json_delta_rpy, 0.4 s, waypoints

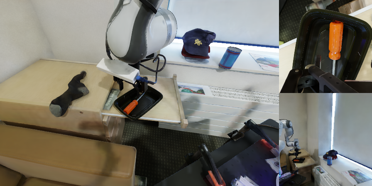R 510 230 50, 1 0 -100, 82 57 0, 87. Camera 140 375 406, 67 -34 -66, -42 -91 5

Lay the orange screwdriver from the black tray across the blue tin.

{"arm": {"position": {"x": -12.3, "y": -4.3, "z": -70.5}, "rotation": {"roll": -0.3, "pitch": 0.2, "yaw": -0.2}, "grip": 0.56}}
